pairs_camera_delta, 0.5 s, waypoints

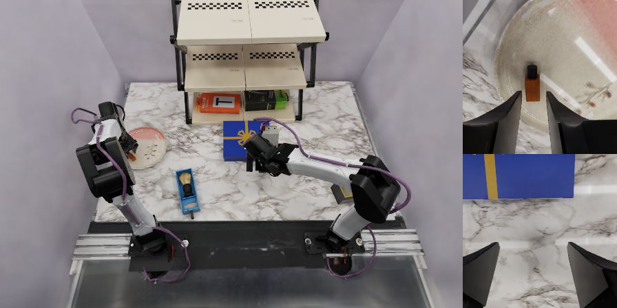R 119 39 963, -1 -13 99, 100 0 1, 79. L -412 -6 1028, -25 25 94, 70 -62 35, 27. Camera 929, 0 -51 -86

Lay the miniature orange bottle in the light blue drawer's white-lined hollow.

R: position x=+0 y=+0 z=+0 rotation rx=-0.3 ry=+0.0 rz=-0.7 grip=+1 | L: position x=-1 y=+12 z=+15 rotation rx=-1.4 ry=+0.3 rz=-0.9 grip=-1
